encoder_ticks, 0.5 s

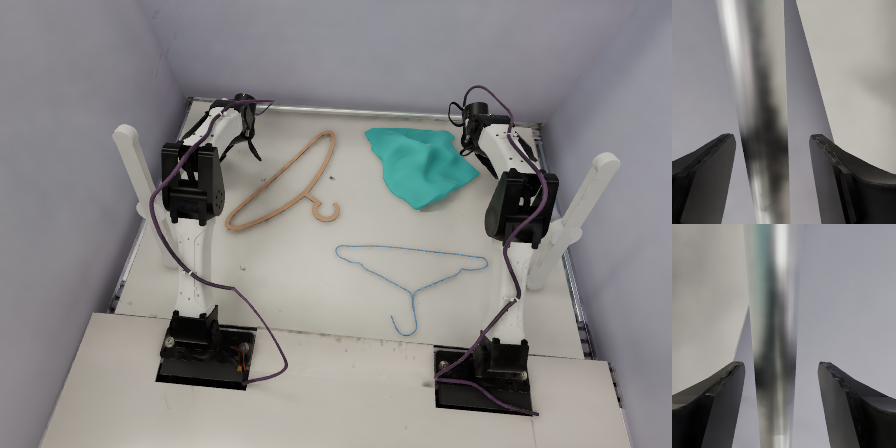R joints 2 145 127 -53 55 -34, 515 -433 99, 21 -82 -53, 34 -45 83, 51. L joints -1 139 116 -55 -57 27, 471 453 97, 12 84 -53, -31 -48 -82, 51. Camera -105 25 856, 46 2 -89, 9 -100 2
2073,3700,3490,1441,2678,1661,51,2034,3626,3369,1419,1402,2361,51

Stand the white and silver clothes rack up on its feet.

2072,3719,3499,1456,2682,1659,50,2037,3649,3393,1436,1394,2362,50
